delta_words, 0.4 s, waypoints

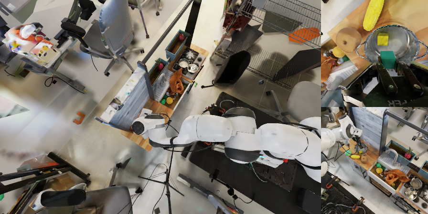R -93 946 168, 7 95 31, -87 21 -45, 30. Camera 1152, 0 96 27, 100 0 0

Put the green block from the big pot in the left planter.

R right 57 up 136 away 31 ccw 13 tipleft 7 close 30
